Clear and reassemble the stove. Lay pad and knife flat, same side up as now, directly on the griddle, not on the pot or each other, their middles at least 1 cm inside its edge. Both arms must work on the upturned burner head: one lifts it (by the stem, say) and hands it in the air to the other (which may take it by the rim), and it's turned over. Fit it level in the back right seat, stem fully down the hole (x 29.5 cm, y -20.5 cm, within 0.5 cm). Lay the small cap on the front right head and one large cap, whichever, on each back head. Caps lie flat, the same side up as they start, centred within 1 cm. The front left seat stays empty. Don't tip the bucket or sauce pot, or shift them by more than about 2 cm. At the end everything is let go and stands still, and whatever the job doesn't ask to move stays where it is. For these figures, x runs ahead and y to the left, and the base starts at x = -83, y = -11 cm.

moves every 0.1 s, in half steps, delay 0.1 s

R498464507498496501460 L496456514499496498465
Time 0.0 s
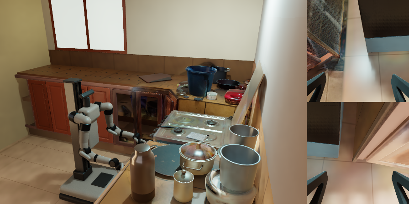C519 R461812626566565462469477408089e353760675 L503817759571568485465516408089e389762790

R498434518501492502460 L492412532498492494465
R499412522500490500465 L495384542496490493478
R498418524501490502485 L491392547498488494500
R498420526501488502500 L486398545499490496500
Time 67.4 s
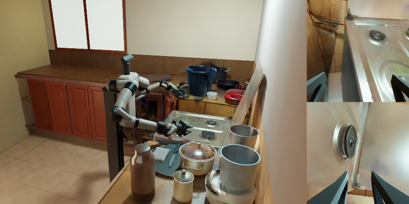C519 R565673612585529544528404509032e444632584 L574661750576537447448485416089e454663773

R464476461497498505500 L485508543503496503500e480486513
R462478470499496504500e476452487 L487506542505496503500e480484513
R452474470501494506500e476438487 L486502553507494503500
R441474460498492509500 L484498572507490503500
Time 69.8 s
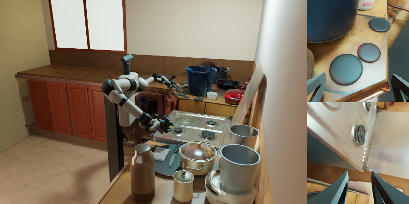C519 R534658590574542553543411510032e437591582 L561663814585549483482497402089e448658777

L505512519e513506495
L507508511e513508493
L506502509501500498500
L504506509
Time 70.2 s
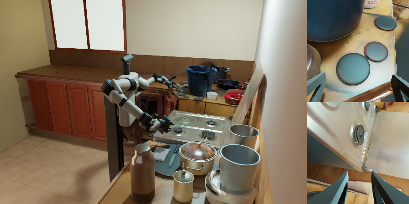C519 R534658589574542553543410510032e437591582 L562665818585550485483498401089e450658777

L505508511504500501500
L505508511
L503502505
L502496501
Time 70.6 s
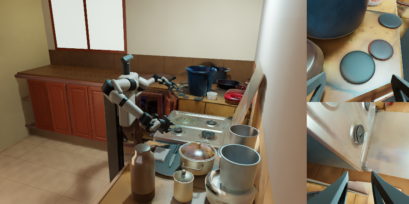C519 R534658589574542553543410510032e437591582 L562667820585550486484498401089e450659777

L504496499
L504496499
L502496500
hold
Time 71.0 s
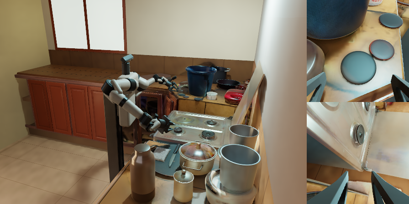C519 R534658589574542553543410510032e437591582 L562667820585550486484499401089e451658777

hold
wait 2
L518516496
L535532494
L528524497
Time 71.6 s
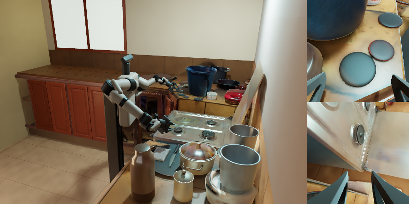C519 R534658589574542553543410510032e437591582 L565671818584551484482499402089e452658777

L526512504
L528514504
L528522497
L517508502
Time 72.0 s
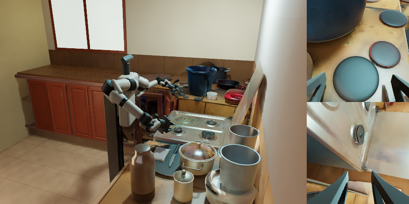C519 R534658589574542553543410510032e437591582 L570675817585551484482499402089e455659777

L511508504
L509512504
L505516505
L505512505
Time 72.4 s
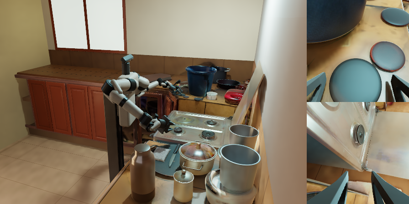C519 R534658589574542553543410510032e437591582 L572677817585551484482499402089e457659777

L507510504
L505514503
L503514505
L503510503
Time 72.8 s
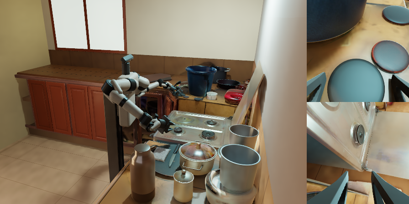C519 R534658589574542553543410510032e437591582 L573679817585550484482500402089e458659777

L499510504
L497510505
L497510505500496500460
L497510505500496500460
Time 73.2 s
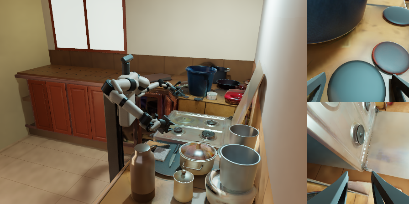C519 R534658589574542553543410510032e437591582 L574679817585550484482500402076e458659777

L495510505499496502460
L497506503499498502460
L497504503500498500460
L497504503500498500460
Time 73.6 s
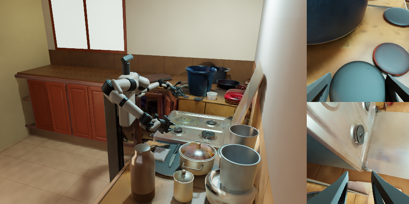C519 R534658589574542553543410510032e437591582 L574679817586549485482501402074e458660777

L498504500
L498504500
L498504500
L498504500
L498504500
L498504499
L498504499
L498504500
L498470499
L499438496
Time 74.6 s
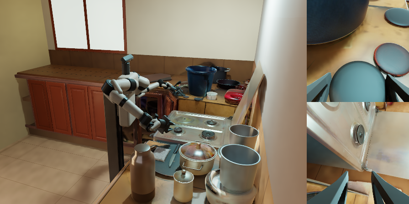C519 R534658589574542553543410510032e437591582 L574679818586550486484500401074e458660777

L506446464500506500490
L518462428501514496490
L520482411500516498490
L508490449500508498490
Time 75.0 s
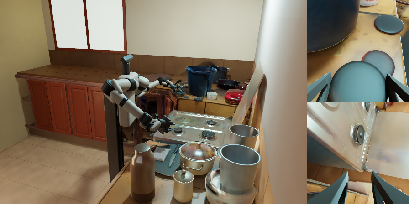C519 R535658590574542553543410510032e437591582 L574673809584551483480500402074e457660777

L510490446500510498490
L511488434500512498490
L517486414499516496490
L511486444499510496490
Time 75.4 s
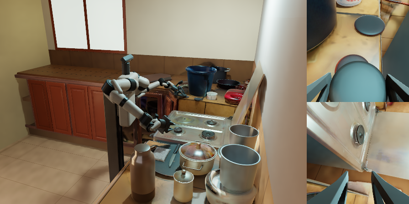C519 R535658590574542553543410510032e437591582 L576674797583551477473500404074e456661776

L510488448500510498490
L512486436500510498490
L515486414500516498490
L509486442500510498490
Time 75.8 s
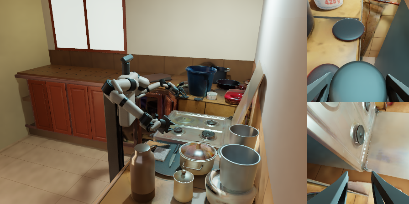C519 R535658590574542553543410510032e437591582 L578675786581552472467500406074e456662775

L510484448501510496490
L513484433501512496490
L517484414499516496490
L514478445499510496490
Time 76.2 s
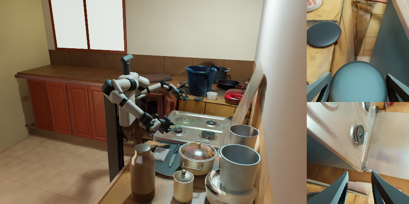C519 R535658590574542553543410511032e437591582 L579676774579552466461500408074e457663774

L512478448499508496490
L514482435499510496490
L516482412499516496490
L512480446501510496490
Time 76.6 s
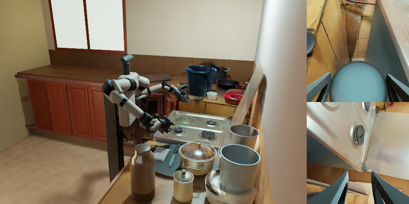C519 R535658590574542553543410511032e437591582 L581677762577552462456499410074e459663774

L512480448501510496490
L514482435501512498490
L515482416500516498490
L512476448501510496490
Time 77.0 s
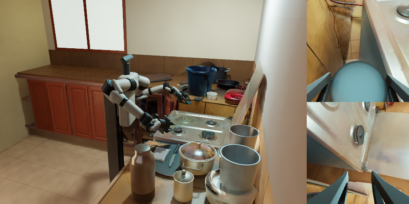C519 R535658590574542553543410511032e437591582 L582677750573552456449498414074e462664773

L513478450503508495490
L514484435501512496490
L514482419501516496490
L512478454503508495490
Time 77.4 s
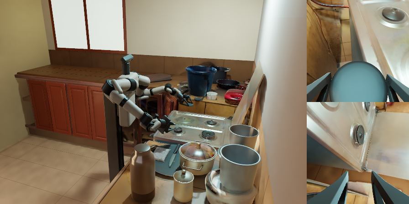C519 R535658590574542553543410511032e437591582 L584678738570552451444497417074e466663773

L513474452503508495490
L515480439501512496490
L514484421501516496490e541482507
L514480456503508495490e529482510
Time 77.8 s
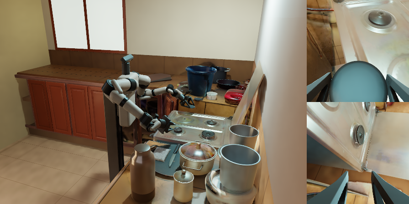C519 R535658590574542553543410511032e437591582 L585678726567552447439498421074e471663772

L514476454501508496490
L515482441501510496490
L515484423499514496490
L517478457501508494490
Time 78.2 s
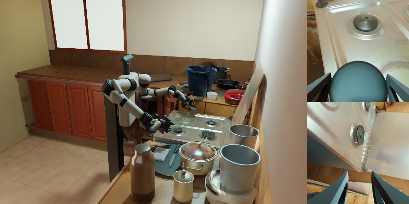C519 R535658590574542553543410511032e437591582 L586679714562553442433498426074e477661772

L519476457501508494490
L519482442501510496490
L517482424499512496490
L519474457499506494490
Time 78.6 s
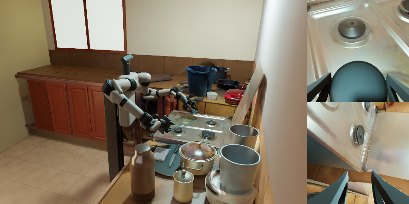C519 R535658590573542553543410511032e437591582 L588679703558553438428498430074e483660769

L519474457499508494490
L519482442499510494490e540484485
L517482422499514496490
L518474455499508494490
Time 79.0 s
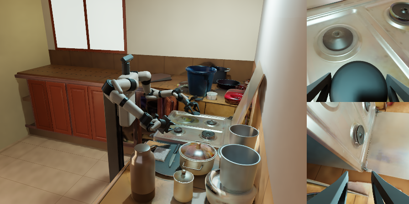C519 R535658590574542553543410511032e437591582 L589680691554553434424498436074e490658766

L521472456499506494490
L517482441499510496490
L514484421497514497490
L515474451497508495490
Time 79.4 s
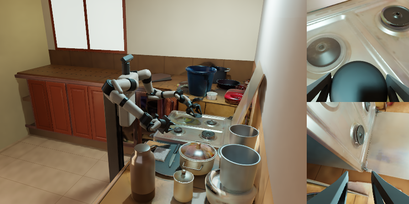C519 R535658590574542553543410511032e437591582 L592680680551553432420499439074e496657760

L515474451497508495490
L515482439499512496490
L514482421498516499490
L514474447497510497490
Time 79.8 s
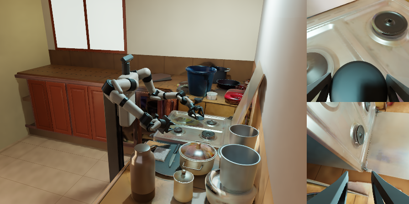C519 R535658590574542553543410511032e437591582 L594681669546553429417499445074e502656754

L517474449497508495490
L515482439497512497490
L512484419496516499490
L512474446495510497490
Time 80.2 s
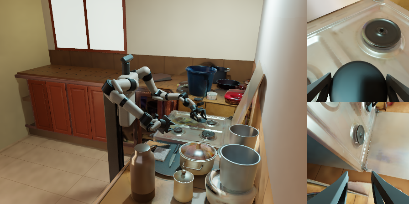C519 R535658590574542553543410511032e437591582 L596681657542553426413499450074e507654746

L514472447497508495490
L514482437497512497490
L512482421498514499490
L510476444495510497490
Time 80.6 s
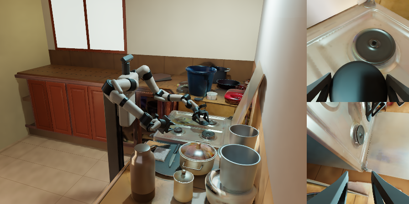C519 R535658590574542553543410511032e437591582 L598681646538553424411499455074e511651737

L512476444495510497490
L512488438498512499490
L513488431498512499490
L508476445495510497490
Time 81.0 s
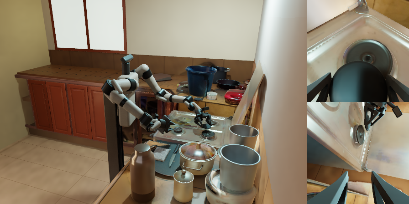C519 R535658590574542553543410511032e437591582 L600682635533553422408499460074e515648728

L508490465495506497490
L507508478
L505518485
L503508485
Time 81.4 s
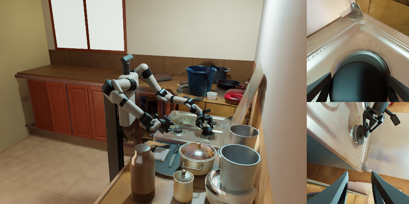C519 R535658590574542553543410511032e437591582 L600685630532552421407500462074e516646722

L503502487
L504500491
L506500492
L506498492498504499490
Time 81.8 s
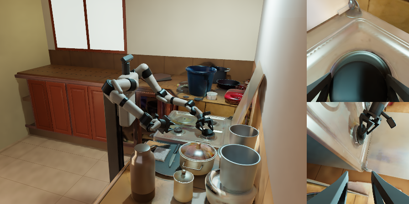C519 R535658590574542553543410511032e437591582 L601688628532552421407500463074e516646719

L504498491
L503502495
L504502501
L505498505
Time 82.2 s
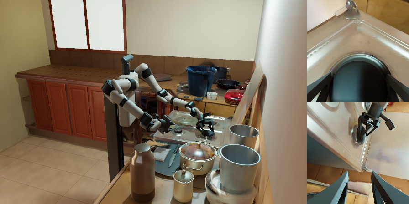C519 R535658590574542553543410511032e437591582 L601688625531551420407501464074e516645717

L504498507
L504498507
L504498507
L503496505
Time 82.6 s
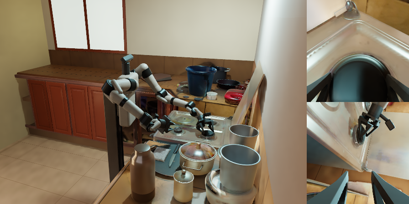C519 R535658590574542553543410511032e437591582 L601688625531551420406500465074e516645717

L503498505
L503498503
L503498503
hold
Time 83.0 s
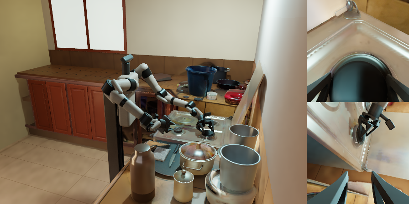C519 R535658590574542553543410511032e437591582 L601688626531551420407500465074e516645717

hold
L501496496
L500494492
L499498486
L498502484
L497502486
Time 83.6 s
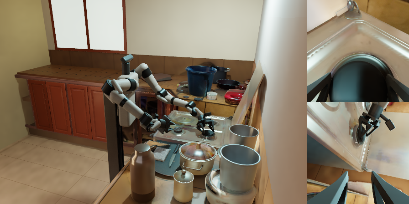C519 R535658590574542553543410511032e437591582 L602688625531551420407500464074e517644716

L498498490
L499498494
L499498494
L499498494
L497498495
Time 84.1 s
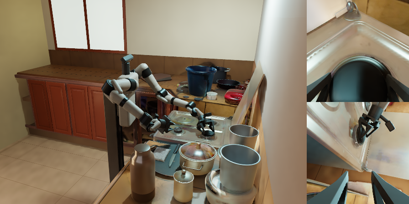C519 R535658590574542553543410511032e437591582 L602688624531551420407500464074e517644715

L497498497
L499496496
L500496498
L499498496
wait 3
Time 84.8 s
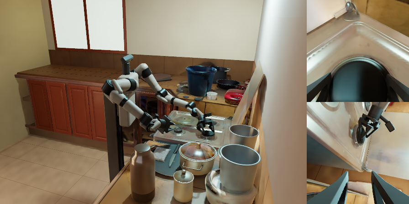C519 R535658590574542553543410511032e437591582 L601688624531551420407500464074e517644715

hold
L500498500500500500517
L500498500500500500517
L500498500500500500516
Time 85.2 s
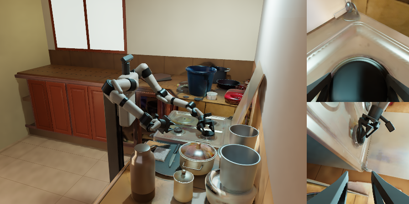C519 R535658590574542553543410511032e437591582 L601688624531551420407500464087e517644715

hold
hold
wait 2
L497456513
L492416527500498500500
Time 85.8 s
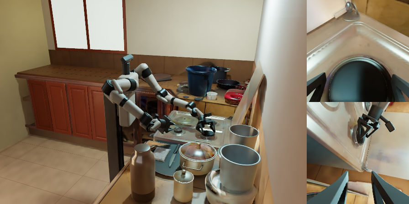C519 R535658590574542553543410511032e437591582 L600687624530552420406499465089e517644718

L493422551500492498490
L496460573501488498490
L493494574502488501494
L489512576503486505500
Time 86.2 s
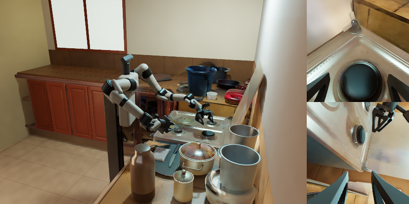C519 R535658590574542553543410511032e437591582 L599673634535550421408501460079e515647729

L487504577501486504500
L490494580500486500500
L492504555502490500500
L490508556502490501500
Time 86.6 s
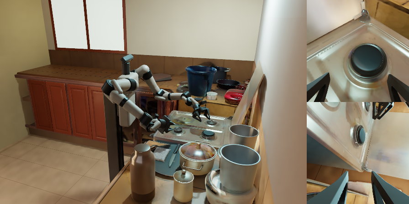C519 R535658590574542553543410511032e437591582 L597672647542550424412501453079e511652739

L488500564500488502500
L490496580500484500500
L492506555500490502500
L487508550501492504500
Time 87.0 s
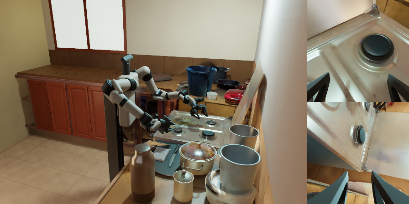C519 R535658590574542553543410511032e437591582 L595672659547550428416501446079e506655747

L488498562500488502500
L488496581502484500500
L490506552502490501500
L487508548501492504500
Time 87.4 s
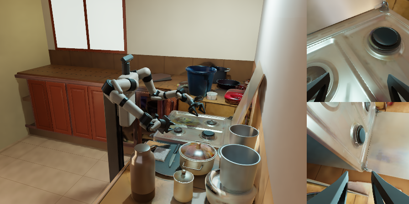C519 R535658590574542553543410511032e437591582 L594671671553550432420501439079e500657754

L485498561499490502500
L486498581502486500500
L487506550502492501500
L486506546501492504500
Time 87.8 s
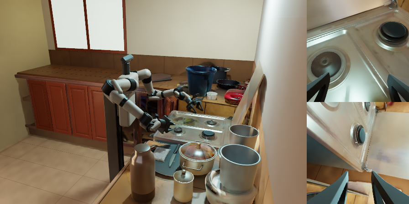C519 R535658590574542553543410511032e437591582 L592671682557550435425501434079e495659759

L485498561500488502500
L486498579502484500500
L486508546500492502500
L486508544501492504500
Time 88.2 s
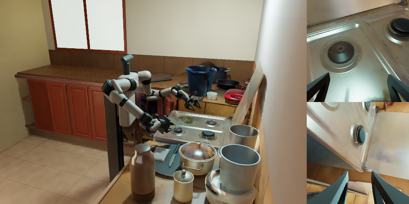C519 R535658590574542553543410511032e437591582 L590670694562550440430501428079e489661764

L485498559500490502500
L485496575500486502500
L484506545501492504500
L483506543500494502500
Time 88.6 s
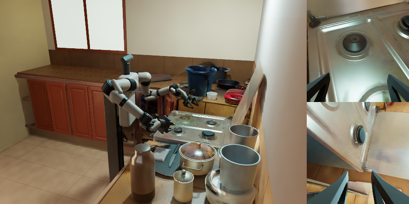C519 R535658590574542553543410510032e437591582 L588669706567550445436500423079e482662767

L485498557500490500500
L484498574500486502500
L482506537499494504500e476492522
L484502539499496502500e477490524
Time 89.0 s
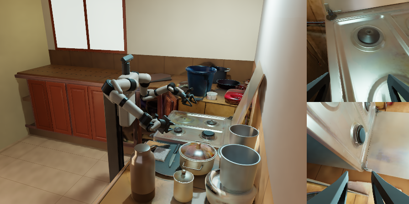C519 R534658589574542553543410510032e437591582 L586668717570551450442500419079e476663769

L487498559500490500500
L487496575502486500500
L484502535
L484502537499496502500
